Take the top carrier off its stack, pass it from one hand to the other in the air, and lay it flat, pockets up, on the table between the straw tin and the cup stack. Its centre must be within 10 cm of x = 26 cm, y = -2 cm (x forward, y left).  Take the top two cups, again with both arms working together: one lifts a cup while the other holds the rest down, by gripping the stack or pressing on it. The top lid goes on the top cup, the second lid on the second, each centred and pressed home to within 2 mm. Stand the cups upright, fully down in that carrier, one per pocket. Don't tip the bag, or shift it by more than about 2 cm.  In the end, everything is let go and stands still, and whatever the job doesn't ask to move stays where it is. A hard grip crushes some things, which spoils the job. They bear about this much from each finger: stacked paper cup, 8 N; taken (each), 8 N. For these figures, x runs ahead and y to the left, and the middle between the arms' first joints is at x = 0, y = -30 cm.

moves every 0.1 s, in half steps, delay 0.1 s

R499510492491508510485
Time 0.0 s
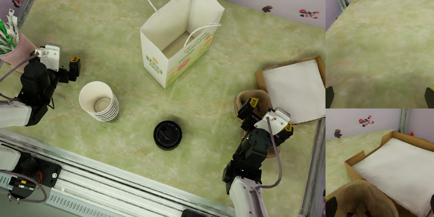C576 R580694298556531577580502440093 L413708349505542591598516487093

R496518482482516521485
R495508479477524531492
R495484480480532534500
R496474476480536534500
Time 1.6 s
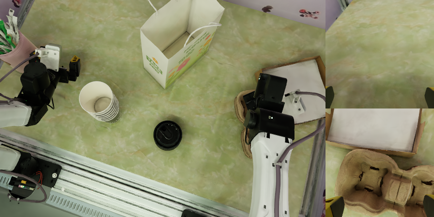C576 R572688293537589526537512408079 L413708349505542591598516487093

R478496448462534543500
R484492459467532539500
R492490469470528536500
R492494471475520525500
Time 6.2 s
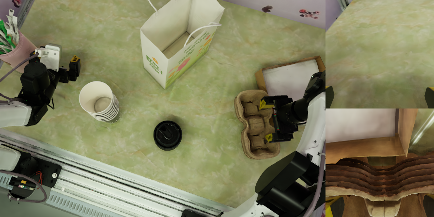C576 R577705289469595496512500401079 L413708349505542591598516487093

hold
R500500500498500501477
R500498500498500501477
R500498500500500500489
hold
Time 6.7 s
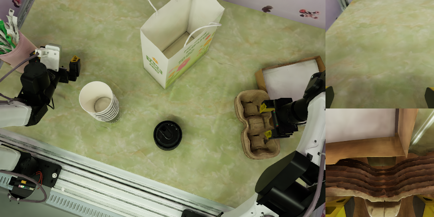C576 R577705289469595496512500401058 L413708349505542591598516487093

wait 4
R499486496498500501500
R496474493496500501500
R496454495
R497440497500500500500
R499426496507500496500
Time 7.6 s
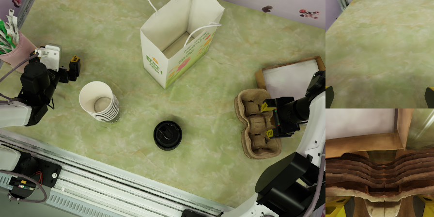C576 R577701290469595497512500401058 L413708349505542591598516487093

R496420495513500494500
R496432493513500494500
R496438495513500494500
R497446497511500494500
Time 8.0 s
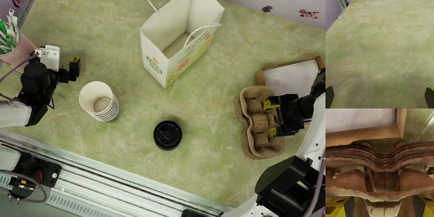C576 R577697290470595498512501401058 L413708349505542591598516487093

R499454496509500495500
R499456496509500495500
R499458496509500495500
R499462498509500495500
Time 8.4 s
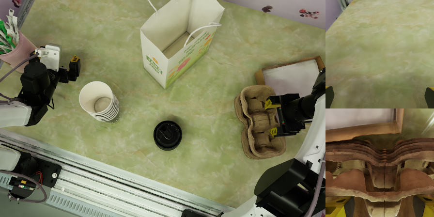C576 R577695290470595499512502401058 L413708349505542591598516487093

R499472498507500496500
R500488500
hold
R503508501
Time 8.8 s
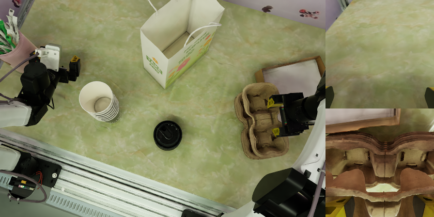C576 R577689289473596503512506401058 L413708349505542591598516487093

R503508501
R503508501
R503508501
R501508502
R501506502
R501506502
R501506502
R501506502
R501506502
R500506500
R501506502
R501506502
R501506502
R501506502
R492482496509494497500 L511494483493498504500
R483458493518486492500 L521488468486496509500
R467448484522478490500 L532462457487502513500
R456434477527470487500 L534438459490508514500
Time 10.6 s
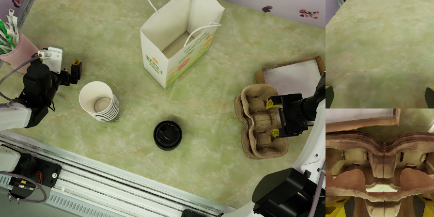C576 R576690289472596502513506401058 L414708347504545589597518486093

R451432474529468486500 L528430465493510515500
R447442476527464487500 L521428463494516519500
R448450478525464487500 L517432458493520523500
R450456477523464488500 L514430455492524526500
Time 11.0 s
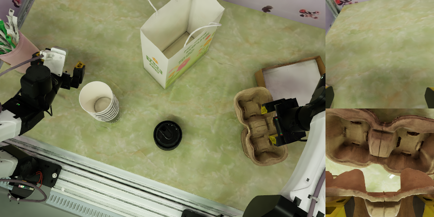C576 R570682284477597509528516405058 L421696340510547588595523477093

R463464485520472491500 L511448469494520519500
R463462485522474490500 L511446469494522519500
R460462482522472490500 L513442464494524519500
R449458475521468488500 L519422457496528520500
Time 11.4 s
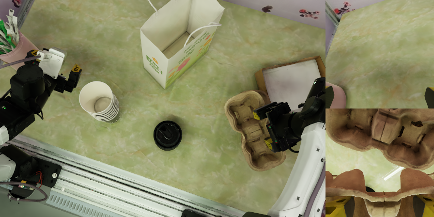C576 R564679280478597512541520411058 L422687335512549586590531469093

R461460484520474491500 L521428468500524513500
R459460484522476490500 L519430464498524513500
R455464479520474491500 L516436459495526516500
R445462474520472489500 L520420453498530518500
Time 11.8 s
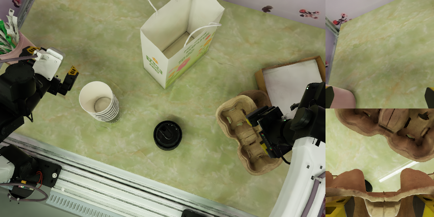C576 R560675278480597516551524417058 L424678331517550585585537462093

R458464483520478491500 L517430463502524512500
R449462486520478489500 L520434459501524515500
R437462488520478489500 L522438452500526519500
R427460489521476488500 L521430451500528519500
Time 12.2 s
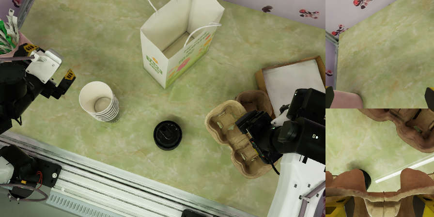C576 R551671275481596520562528427058 L427667325524552582576543451093

R426456494523480488500 L522428452504528518500
R427456497521486488500 L521440451502526518500
R423460503520486489500 L524446445500526519500
R453468505518496490500 L510460461501518515500
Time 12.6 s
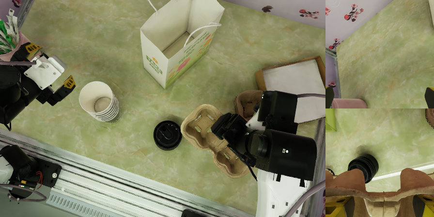C576 R537666273480595523574531440058 L433658319532554578563549440093

R455464511520498489500 L510468467501516516460
R449456517523496488500 L514476466502516518460
R431448521528492488500 L524470458503522520460
R451450523527496491500 L517470469505516513471
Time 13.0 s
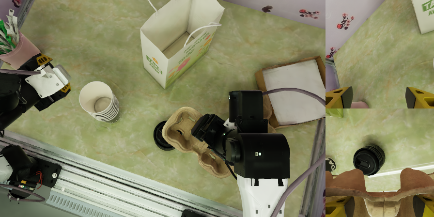C576 R526665273480595523580529447058 L437654312537557574552553433049

R454452526527498493500 L513474470505514515482
R448452526527496493500 L518482466504516518495
R430450530527490493500 L526480459502520518500
R445458529523496494500 L518482471503514514500
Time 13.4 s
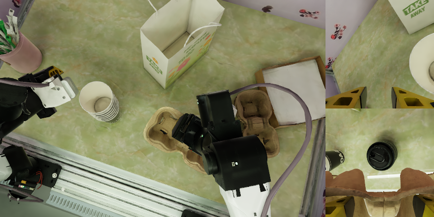C576 R515660273480594527585530457058 L442652306542559569540557428026

R448464535521498495500 L514482472503514514500
R441462533521496495500 L517486469503516516500
R425456534524490496500 L527484461504520518500
R442460528522494497500 L519484470505516515500
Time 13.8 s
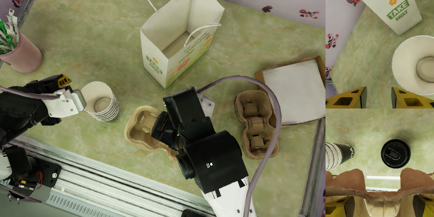C576 R504657275480594529589530465058 L447652301544563564527559424026

R472468524520502497500 L525484462504520518500
R495474523518508498500 L533484453503526522500
R503474522517508501500 L526484459504522518500
R501474521517506501500 L528488457503524522500
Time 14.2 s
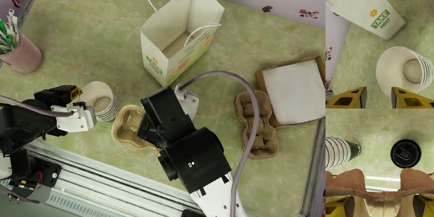C576 R498656276480593530591529469058 L453651295547566559514560421026

R498474520515506501500 L528490452502528525500
R498474520515506501500 L524488460503522520500
R498478518515504501500 L529490454503526520500
R498488511511502501500 L531492447502528525500
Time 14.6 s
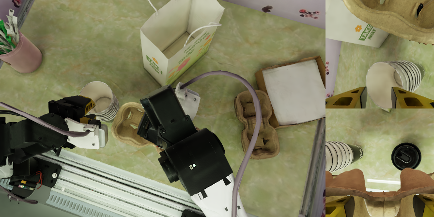C576 R499654278481592534590530469058 L461651286548571551494561421026

R500494506507502502500 L526488457503524520500
R501496502 L529490456501526521500
L524494458501524521500
R502500495 L527492450500526519500
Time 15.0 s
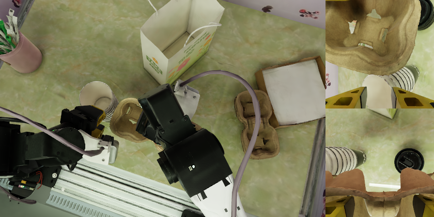C576 R498653279481591538590531469058 L467650280548575546479560423026

R504500492 L524496454499524517500
R504500492 L517498463499520517500
R502500493 L513496470498516513500
R501500496 L510496473498514511500
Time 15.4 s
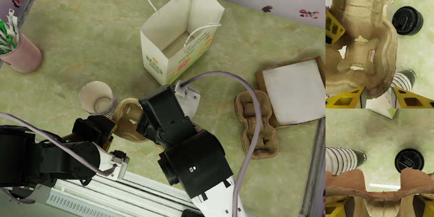C576 R498652279481590538590532469058 L473649274547578541466559426026

L505496477498512511500
L505496477497512510500
L505496477499512509500
L505498477499512509500
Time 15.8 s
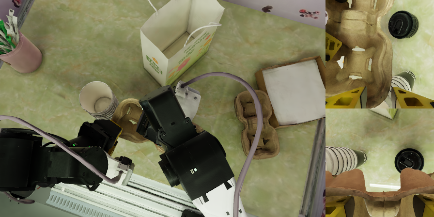C576 R498652279481590539590532469058 L475649271546580539461557428026

L504498480499510509500
L501496485498508507500
L496498489498506507500
L494498489498504505500
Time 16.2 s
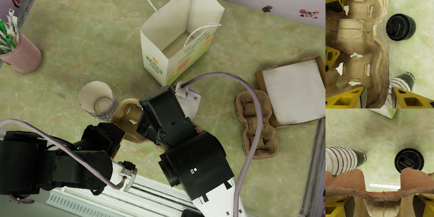C576 R498652279481590539590532469058 L477649270546581537458557429026

L494498489498504505500
L495498491498504505500
L496498493
L496500495
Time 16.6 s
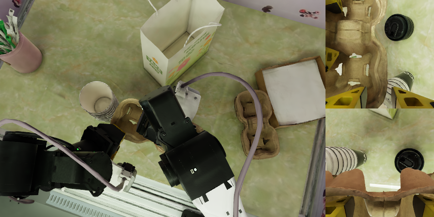C576 R498652279481590539590532469058 L476649269546581536457556429026

L497502497
hold
hold
hold
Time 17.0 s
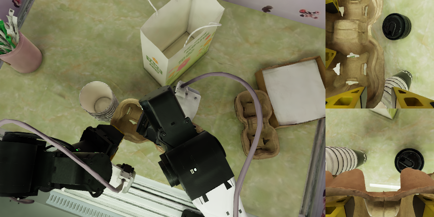C576 R498652279481590539590532469058 L476649268545582535455555429026

hold
L520508502499502492500
L535516503495504485500
L535516503495504485500
L532520508497502486500
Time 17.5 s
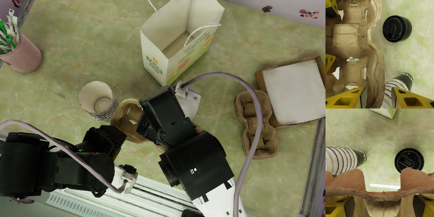C576 R498652279481590538590532469058 L478651268546582534454555430026

L527514516497500486500
L524518519498498488500
L517512519498498488500
L514508516498498488500
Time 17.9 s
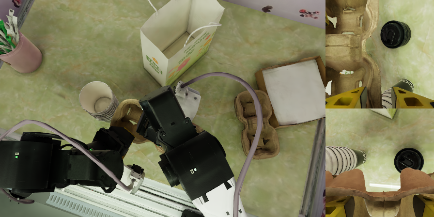C576 R498652279481590538590532469058 L481655268547582532454554430026

L512506517499496490500
L508506518499496492500
L506508519501496491500
L506512519500496494500
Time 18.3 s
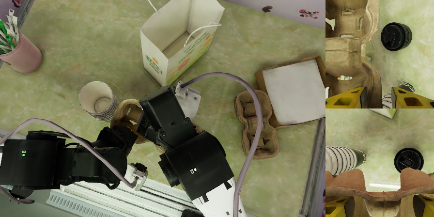C576 R498652279481590538590532469058 L483657269548582532454555430026

L504510518500496494500
L503502516499496492500
L503500514500496494500
L502500512500496494500
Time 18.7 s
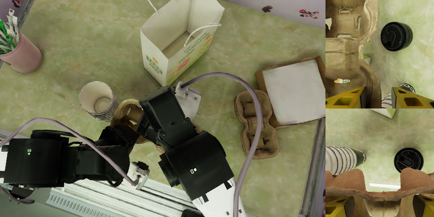C576 R498652279481591538590532469058 L483659270548582532454554430026

L503498514500496494500
L503498514500496494484
L499496511500496494485
L499496504500498494493
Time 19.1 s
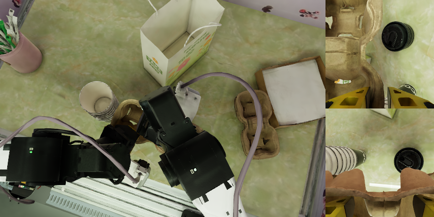C576 R498652279481591538590532469058 L484659271548581533455555429015

L496496501
L496496501
L496498501
L496498501
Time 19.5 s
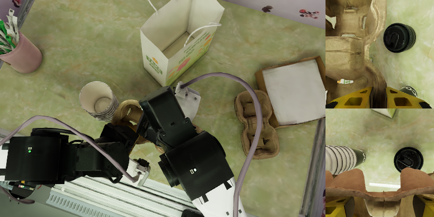C576 R498652278481591538590532469058 L484659271550580533456556429012

L496498501
hold
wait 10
R503500501499500498507
R503500501499500498507
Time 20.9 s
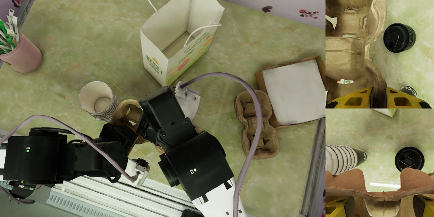C576 R498652278480591538590532469058 L484659271550580532457556429012

R503500501499500498505
hold
hold
hold
R504492488497500499500
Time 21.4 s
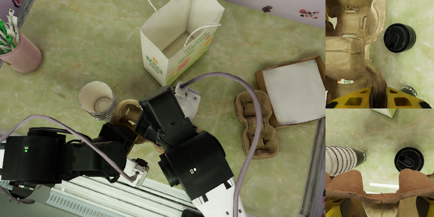C576 R498652279481591538590532469064 L483658271551580532457556429012

R511482475495500498500
R512464468499498496500
R514454466503496497500
R523464469513488494500 L476502504490490501500
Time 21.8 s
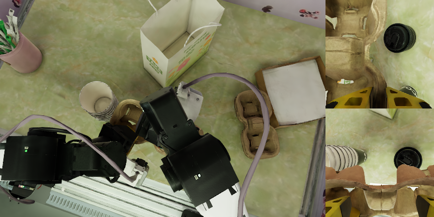C576 R499648277481590539590532470064 L483658271551580532457556429012

R535480471523482492500 L453502505481480500500
R547492469528478490500 L425498511474468498500
R552492472533476493500 L410490514468464494500
R539488489530482496500 L427488508475470494500
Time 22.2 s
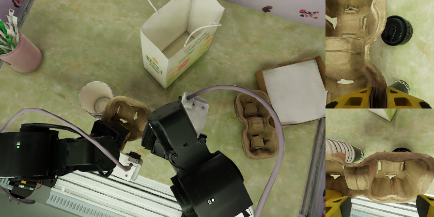C576 R504646272481588544593531478064 L477659273547582532464551422012

R535492497532480493500 L427490508473470494500
R531498498532478493500 L424496507471470495500
R527500499526482495500 L439502506476474498500
R525494498532484495500 L430496507473472496500
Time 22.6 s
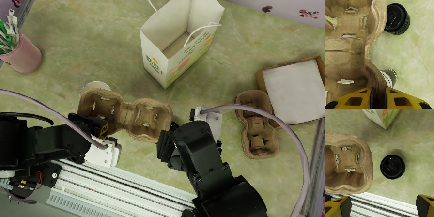C576 R511647269482583552595528488064 L465656276546584530480542412012

R519492500537482496500 L428492506471470495500
R513498502529484499500 L441498505476476498500
R503500508533488497500 L435496507475474496500
R487506513537486498500 L431498509474472492500
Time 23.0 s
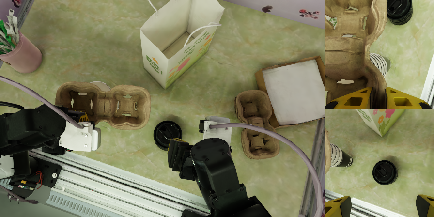C576 R516649268482578560597526496064 L455654279545585528495533406012

R465526514541486497528 L425498521473462490500
R447526518546486497528 L424496524475460488500
R433522525548484498514 L437498526478460486500
R432520530547488501500 L446506529480462486500
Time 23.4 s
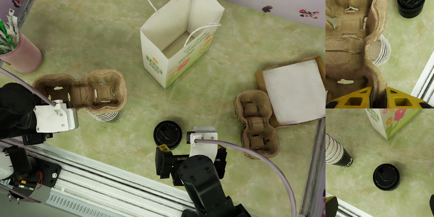C576 R512656267479572566597522507091 L444653284544585528514525404012

R452504531540496505500 L468508517486474490500
R450502528541496507500 L473506520488474489500
R445502525543494509500 L475506525489470487500
R453502516536492507500 L477504527490474489500
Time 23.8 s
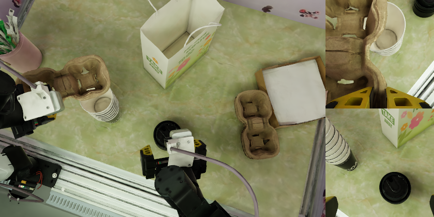C576 R501665269476562574597515520092 L435654290542585532537517408012

R447504518536492507500 L478502529493472486500
R441504520541490507500 L477500533494470483500
R448504516534492507500 L484498529495474485500
R444512517534492505500 L483494537498472482500
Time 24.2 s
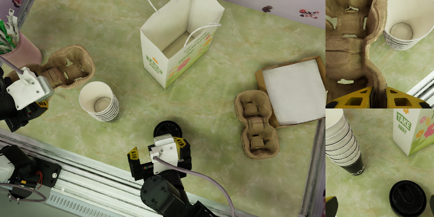C576 R493671269471553579595510528092 L428657295538585536554511417012

R440510523537494509500 L484494546499468479500
R449510517530494509500 L487494542500474481500
R451510517531496511500 L490510546504472482500
R448508520532498512500 L492526551506470481500
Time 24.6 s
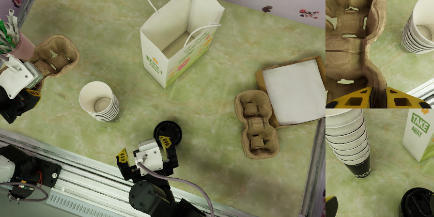C576 R486678270468547583594505533092 L423658300535585540568506427012

R453504516530498513500 L491528549505472484500
R455508517525500512500 L499536547507476485500
R460504518527502516500 L510542543512484485500
R458510519527502516500 L511560539513484487500
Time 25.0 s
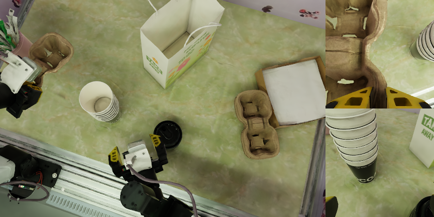C576 R479684272467540586594501535092 L419665304532584543578503437012

R459522516523502513500 L512564536511486490500
R462520517522504514500 L512560536514488491500
R462516517522506516500 L516558535514490493500
R474500511518504515500 L514532533517492494500
